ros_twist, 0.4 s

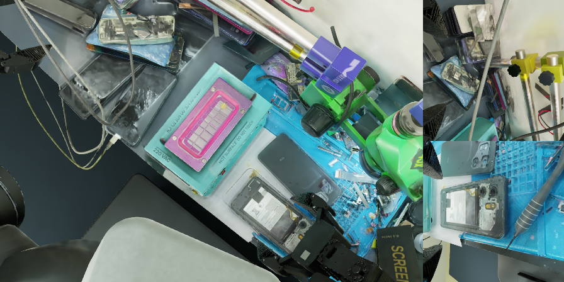R 259 -60 40, 1 62 -79, -100 1 0, 92. L 268 450 186, 76 -30 -58, -37 -93 0, 92. Camera 172 15 1073, 12 10 -99, 62 -79 0

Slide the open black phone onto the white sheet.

right_twist: {linear: {x: 0.012, y: -0.016, z: -0.060}, angular: {x: 0.00, y: 0.00, z: 0.00}}
right_gripper: {position: 0.092}
left_twist: {linear: {x: 0.000, y: 0.000, z: 0.000}, angular: {x: 0.00, y: 0.00, z: 0.00}}
left_gripper: {position: 0.092}
